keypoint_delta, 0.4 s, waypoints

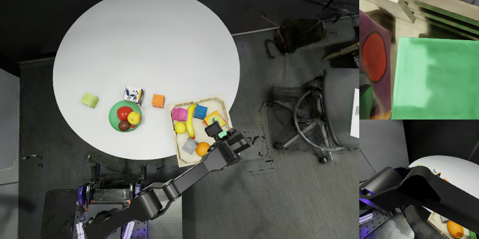R 195 800 82, 27 88 39, 55 20 -81, 68. Camera 870, 0 98 21, 100 0 0

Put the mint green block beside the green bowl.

R503527503523508468480492533
